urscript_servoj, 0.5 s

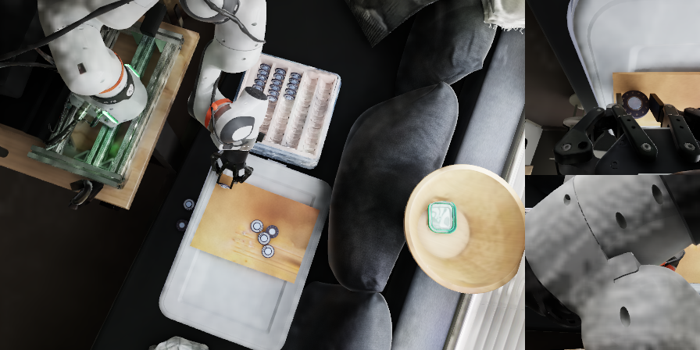R joints 44 58 -34 -139 -40 169 152, 346 -102 -148, -8 -63 -77, 100 -6 -5, 41. Camera 553 -318 1200, -7 20 -98, 94 34 0
servoj([0.7652, 1.0071, -0.5957, -2.4239, -0.7005, 2.9565, 2.6563])
rq_move(135)

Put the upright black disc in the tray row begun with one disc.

servoj([0.7955, 1.0465, -0.6036, -2.4098, -0.6743, 2.9676, 2.6576])
rq_move(95)
